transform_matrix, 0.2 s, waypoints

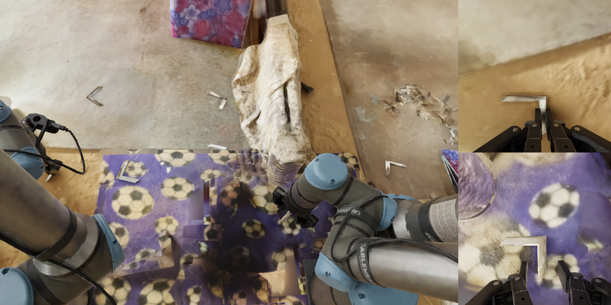R 207 -247 24, -5 1 -100, -71 -71 3, 45. L 359 454 11, 1 1 -100, -29 -96 -1, 9. Camera -5 -1 872, 44 -9 -89, -4 -100 8
right matrix: 0.705 -0.708 -0.045 0.207 -0.708 -0.706 0.005 -0.247 -0.036 0.029 -0.999 0.024; gripper: 0.045
left matrix: 0.956 -0.293 0.009 0.359 -0.294 -0.956 0.009 0.454 0.006 -0.011 -1.000 0.011; gripper: 0.009

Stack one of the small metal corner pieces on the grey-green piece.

right matrix: 0.706 -0.707 -0.047 0.207 -0.708 -0.707 0.005 -0.246 -0.037 0.030 -0.999 0.024; gripper: 0.044
left matrix: 0.956 -0.292 0.009 0.359 -0.292 -0.956 0.009 0.454 0.006 -0.011 -1.000 0.023; gripper: 0.000
